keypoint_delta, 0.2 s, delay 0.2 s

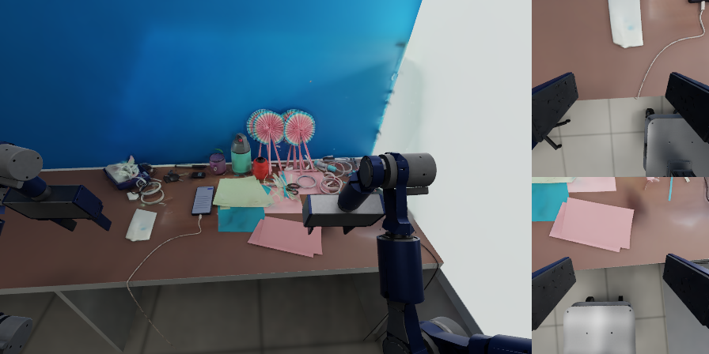R 163 520 429, 0 92 39, 100 0 1, 86. L -473 531 447, 0 95 30, 100 -1 1, 86. Base. Camera 735, 0 63 78, 100 0 0

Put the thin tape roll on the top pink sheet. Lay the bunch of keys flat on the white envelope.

R500500500500500500500500500 L500500500 B519497499
